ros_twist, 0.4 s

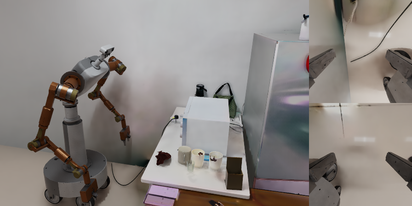R 393 -431 -372, 12 0 -99, 1 -100 0, 84. L 300 468 -369, 10 2 -99, 2 -100 -2, 84. Base. Camera 1249 -1817 954, -26 90 -34, 96 28 0

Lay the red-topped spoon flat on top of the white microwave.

right_twist: {linear: {x: 0.000, y: 0.000, z: 0.000}, angular: {x: 0.00, y: 0.00, z: 0.00}}
right_gripper: {position: 0.084}
left_twist: {linear: {x: 0.000, y: 0.000, z: 0.000}, angular: {x: 0.00, y: 0.00, z: 0.00}}
left_gripper: {position: 0.084}
cmd_vel: {linear: {x: 0.049, y: 0.001}, angular: {z: 0.016}}
